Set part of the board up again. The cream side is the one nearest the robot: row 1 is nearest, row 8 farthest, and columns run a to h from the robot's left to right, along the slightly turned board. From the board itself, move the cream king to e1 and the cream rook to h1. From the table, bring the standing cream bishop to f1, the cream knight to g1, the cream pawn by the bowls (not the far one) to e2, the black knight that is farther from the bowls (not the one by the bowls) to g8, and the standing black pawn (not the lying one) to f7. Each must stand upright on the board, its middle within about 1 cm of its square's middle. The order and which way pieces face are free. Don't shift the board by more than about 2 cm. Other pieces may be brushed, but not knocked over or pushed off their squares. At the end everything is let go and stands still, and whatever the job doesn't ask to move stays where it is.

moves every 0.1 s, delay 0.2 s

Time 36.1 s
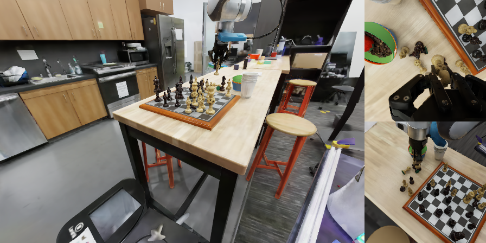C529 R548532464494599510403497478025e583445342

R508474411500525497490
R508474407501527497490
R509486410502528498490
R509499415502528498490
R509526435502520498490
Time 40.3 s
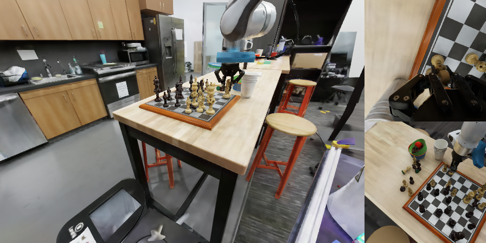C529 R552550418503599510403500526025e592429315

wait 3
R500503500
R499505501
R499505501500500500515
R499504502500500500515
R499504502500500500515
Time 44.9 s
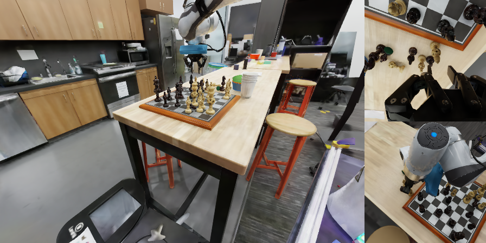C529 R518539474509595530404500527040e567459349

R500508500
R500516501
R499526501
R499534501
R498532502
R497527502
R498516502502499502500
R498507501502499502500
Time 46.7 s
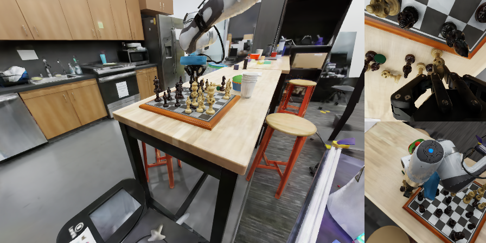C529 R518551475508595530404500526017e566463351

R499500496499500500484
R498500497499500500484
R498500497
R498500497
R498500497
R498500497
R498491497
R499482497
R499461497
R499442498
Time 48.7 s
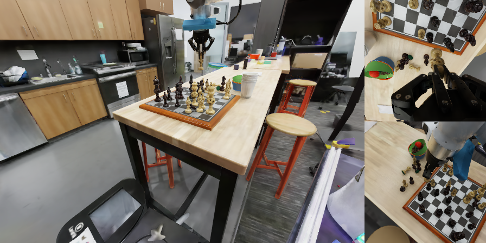C529 R526516446510596526405501532015e580437326

R542506425504507501490
R538507433504507502490
R530511448504506502490
R524514461504505502490
R517522475505504502490
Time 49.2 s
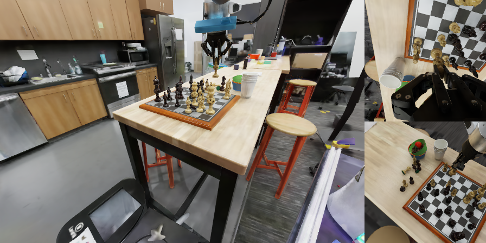C529 R538520418514596525408503539015e595427307

R512528485505503502490
R508535496504502502490
R506540505504502502490
R506538515504502502490
R508535523504502501490
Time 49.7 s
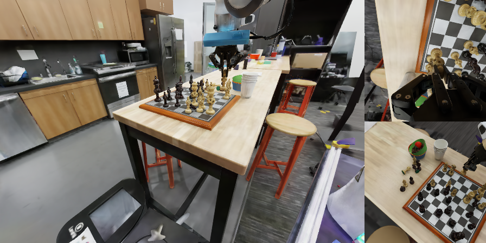C529 R544532404514596525409502541015e602426299

R508528528503502501490
R508521530503502501490
R505512529503502501490
R503505527504502500490
R502500526504502500490
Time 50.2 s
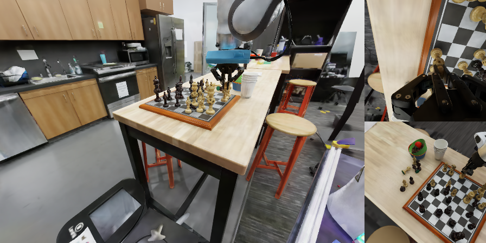C529 R546544403513596525409502541015e600426302

R501498525504502500490
R501498525504502501490
R501498524504502501490
R501498522503502500490
R500499517
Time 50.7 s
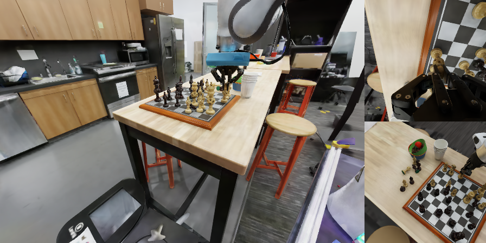C529 R546545405513596526409501541015e599426303

R499500511
R498500505
hold
hold
R500499498
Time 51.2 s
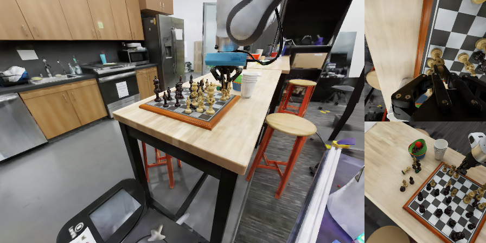C529 R546545410513595528410500543015e597427306

R500499497
R500499497
R500499497
R500499497
R500499497
R500499497
R500499497
R500499497
R500499497
R500499497
R500499497
R501500497
R501500498
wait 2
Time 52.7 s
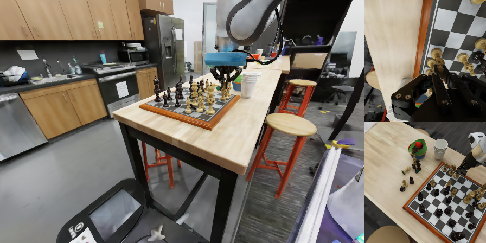C529 R546544410513595528410500543015e597427306

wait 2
R500502501
R499504502
R499504502500500500515
R499503502500500500515
R499503502500500500515
R499503502500500500507
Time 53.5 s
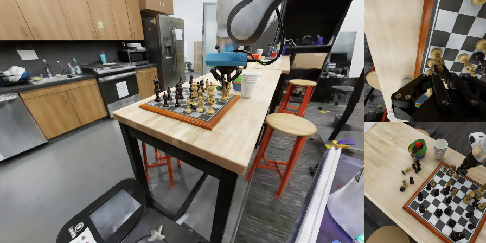C529 R547544409513595528410500543019e597427306

R499503502
R499503503
R499503503
R499502503
R499503503
R499502503
R499502503
R499489503
R500477504
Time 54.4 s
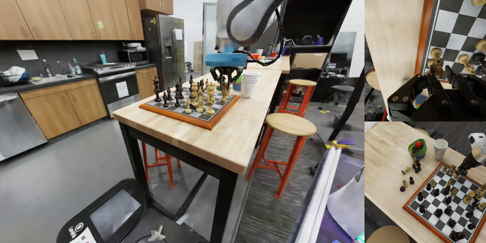C529 R546545409513595528410500543030e597427306

R498459514499499500500
R498445522498497500500
R496451539494490501500
R494463554491484502500
R492484567489481502500
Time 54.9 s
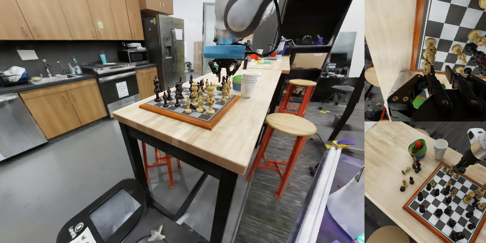C529 R545536415512595530409498541030e596427307

R489502577489480500500
R485514583489479499512
R482519586489479499512
R481519587489480499509
R481517588489480500500
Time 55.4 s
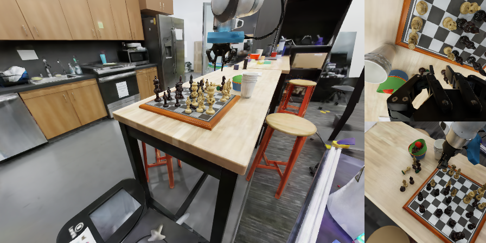C529 R543530439503597524402498520037e588432320

R480520580489480500500
R480524573489480501500
R482527553491485501500
R484526536494490502500
R486516520495493503500
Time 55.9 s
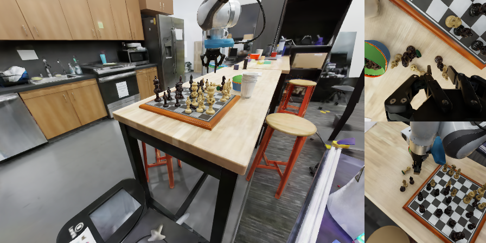C529 R540539467502599515400502499041e576450344

R488504508496495503500
R490493502496496504500
R492489499496497504500
R494489497496497504500
R495492496496497504500
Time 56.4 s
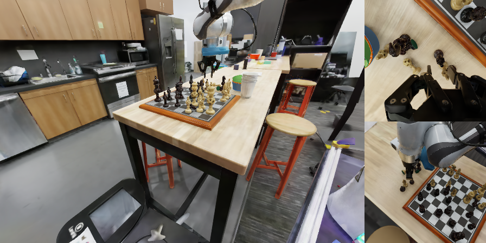C529 R537546475502599513400503494041e573461354

R496495497497498503500
R497498498
R498500499
R499501499
hold
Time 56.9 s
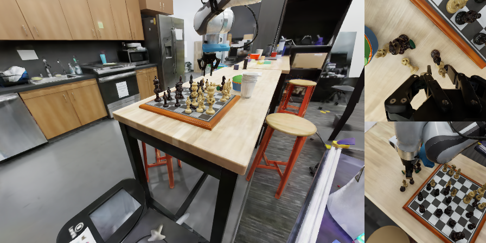C529 R536544474499600510400499492041e574461354

hold
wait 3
R500508500
R499516499
R499527500
R499536500
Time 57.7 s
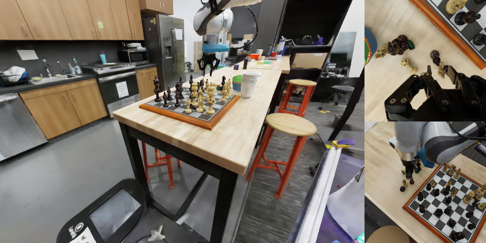C529 R536545474499600509400500491041e574462355

R498534501
R499529502
R499517501
R499508501503500501500
R499502501503500501500
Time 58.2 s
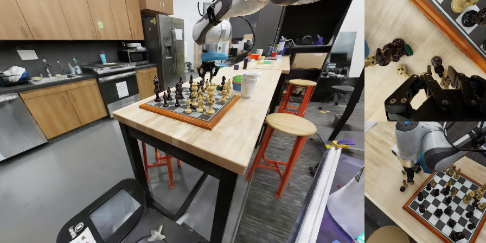C529 R536556474500600508400500491041e573465356

hold
hold
hold
R499500498502500501460
R500499497501500500460
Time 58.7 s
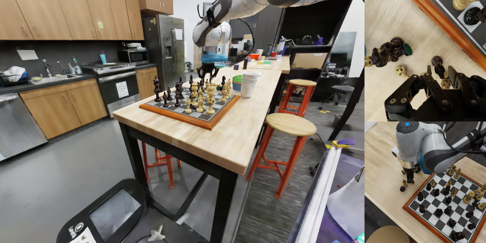C529 R536557475499600509400500492041e573466357

R500498496500500500461
R500496496500500500472
R500497497500500500479
R500498498500500500479
R500500499500500500479
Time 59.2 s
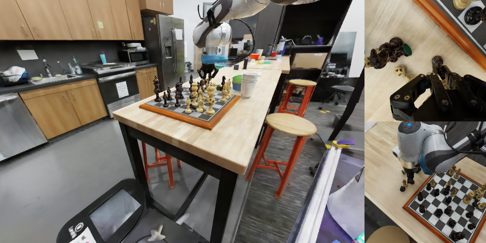C529 R536557474499599510400500492020e573465356

hold
hold
hold
hold
R501492499
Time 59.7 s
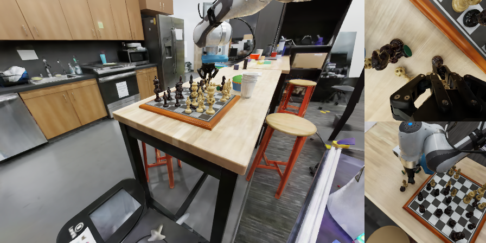C529 R536556473499599510400499492020e573463355

R502485496
R504467492
R505452489
R504433487
R503420485498500498490
R491420478497505497490
R478426472498510497490
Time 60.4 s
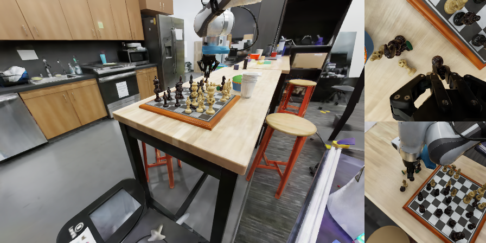C529 R535542473496599512400497491020e574458352

R460449462498518496490
R448469454498524495490
R441488449498528494490
R441499447498530494490
R452519453498528494490
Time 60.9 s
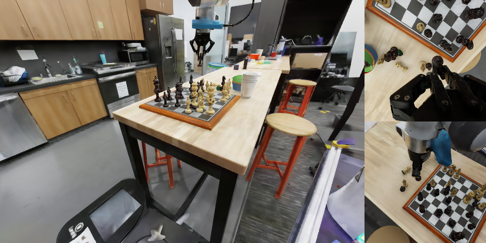C529 R520519460496599511400495507020e572450343

R463534460499525495490
R483547475500517495490
R495555490501511496490
R504554500502506496490
R507550506502504496490
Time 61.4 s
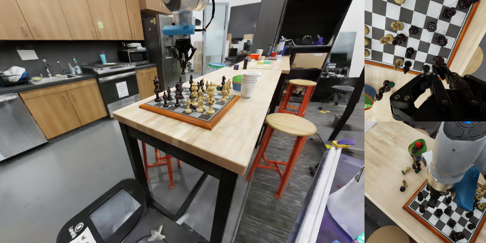C529 R499528442500600508406497533020e565450337

R502542507502503497490
R496536507502503497490
R493529507502502497490
R491524507502502498490
R493515507502502498490
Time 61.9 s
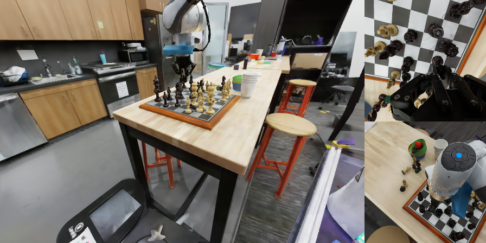C529 R499545441502600508407499536020e563452338

R496509507502502498490
R497504507502502498490
R498502507502502498490
R498502507502502498490
R499502507502502498490
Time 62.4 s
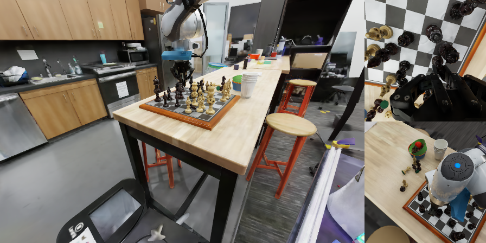C529 R497549441502600508407499536020e561454339

R499502507502502498490
R499502507
R499501506
R499501504
R500500502
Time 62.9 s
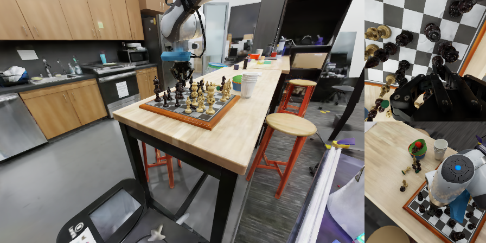C529 R497550442503599510407500538020e560454339

hold
hold
R502499499
R502499499
R502499499
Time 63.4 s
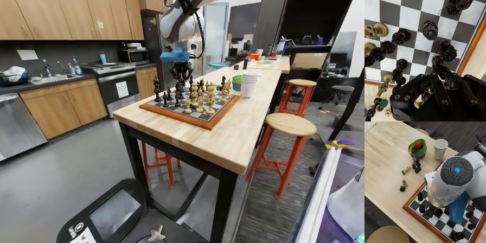C529 R497550443504599510407500538020e560455340

hold
hold
R501500498
R501500498
R501500498
R501500498
R501500498
R501500498
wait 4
R499502500
R498505501
R498504501
R498504501
R498504501499500500514
R498504502499500500514
R498504502500500501514
R497503503500500501513
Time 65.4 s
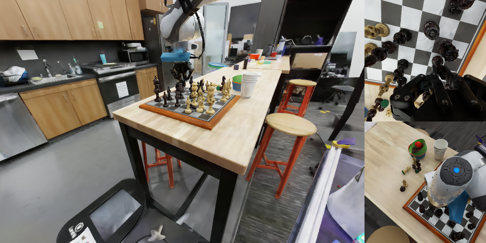C529 R497551443505599510408501538021e560456340

R497502503
R497501503
R498500502
R498500502
hold
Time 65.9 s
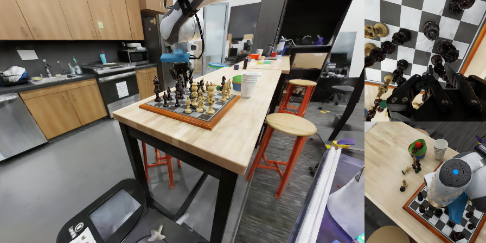C529 R497551443505599510407501538034e559456340

hold
hold
hold
R500488500
R500476500
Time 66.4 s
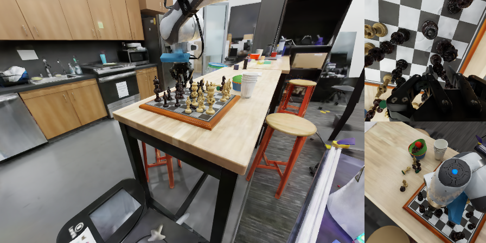C529 R497551443504599509408500539034e559456340

R506462501500497500500
R514452500498494500500
R528457502496483500500
R539467505495473500500
R549481507494466500500
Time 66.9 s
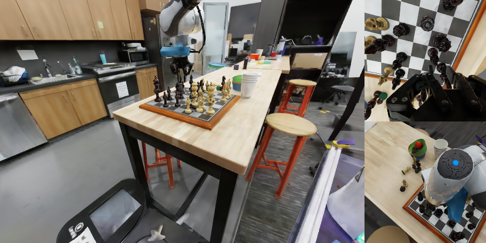C529 R498541447503599511405499533034e562455341

R553491508493462500500
R555496507492460499500
R554497505492459499500
R553495504492459499500
R551493505493458498500
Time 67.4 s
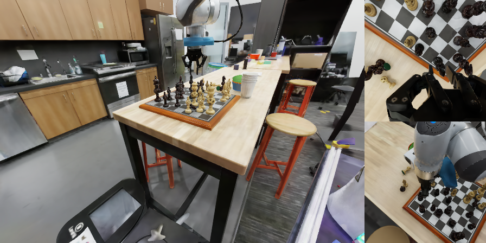C529 R515537454500600506400500492034e569453344

R550492507493458498508
R549493509494458497508
R550494512495458496507
R551497515495458495500
R552498518496458493500
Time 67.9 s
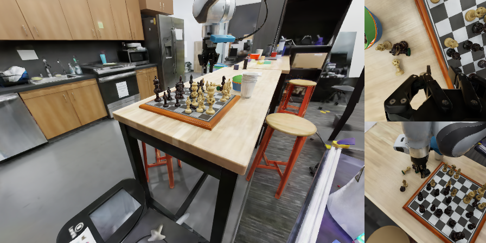C529 R536536459500600498418499442043e577453349

R553499519497458493500
R553499520497458492500
R553498520498458492500
R550500519498461492500
R547502517499463492500
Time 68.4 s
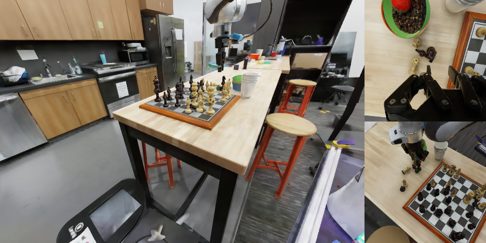C529 R556536466507600496459499409043e582456353

R534506513499472493500
R523510509500480495500
R510508507501488496500
R504505506502493497500
R501501504503496497500
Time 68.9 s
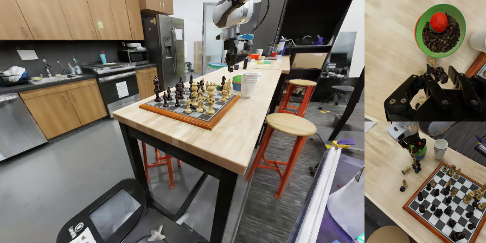C529 R571538471513599497495498400043e586458356

R501499504503498497500
R502498503503498497500
R502499503502498497500
R501499502
hold
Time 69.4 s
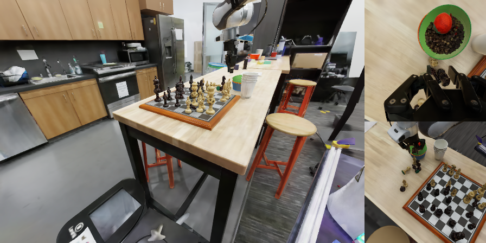C529 R571539472515599498499498400043e586458356

hold
hold
R501500498
R501500498
R501500498
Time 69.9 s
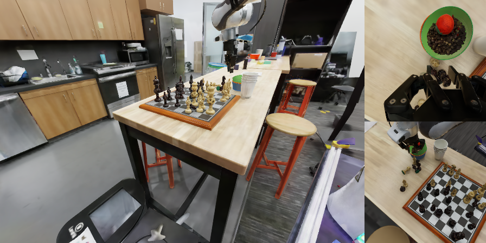C529 R571539473516599500500500400043e586458356

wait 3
R499499499
R499505498500498501500
R498510498501496501500
R499516497500496501500
R500518497500497500500
R501519497
